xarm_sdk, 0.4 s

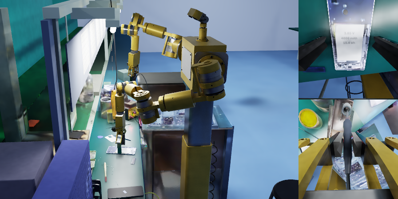R 322 -401 274, 6 -19 -98, -61 -78 11, 17. L 420 92 14, 0 1 -100, -22 -98 -1, 89. Camera 428 1713 912, -10 -93 -34, -99 10 0
right.set_servo_cartesian([321.9, -400.7, 273.9, 173.5, -9.2, -36.8])
right.set_gripper_position(156)
left.set_servo_cartesian([419.6, 92.0, 13.9, -179.6, 0.3, -12.8])
left.set_gripper_position(832)

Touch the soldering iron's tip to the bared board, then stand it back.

right.set_servo_cartesian([312.7, -387.7, 294.8, 174.1, -9.8, -36.5])
right.set_gripper_position(34)
left.set_servo_cartesian([419.7, 91.9, 14.2, -179.6, 0.2, -12.8])
left.set_gripper_position(850)
